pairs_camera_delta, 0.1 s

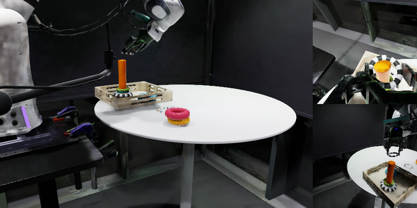R -142 -259 1371, -73 51 45, 50 -4 86, 59. Camera 359, 0 -96 -27

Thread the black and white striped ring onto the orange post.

position x=-24 y=+9 z=+22 rotation rx=-1.1 ry=+1.9 rz=+0.6 grip=-41
